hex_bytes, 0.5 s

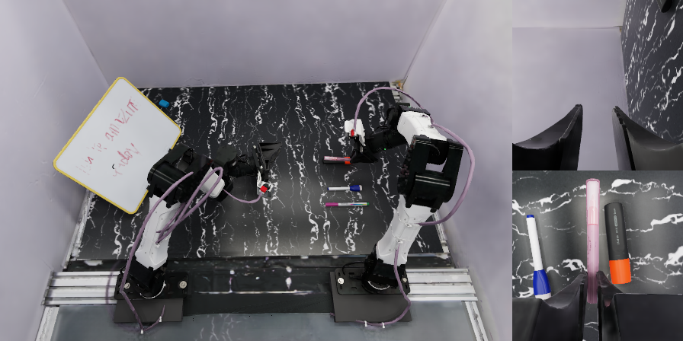R 312 887 571, -69 71 11, 11 -6 99, 10. L 71 863 587, 97 0 25, 0 100 -1, 29. Camera 970, 0 86 51, 100 0 0

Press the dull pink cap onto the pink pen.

67880989F881809783FFF800800800800800800B76
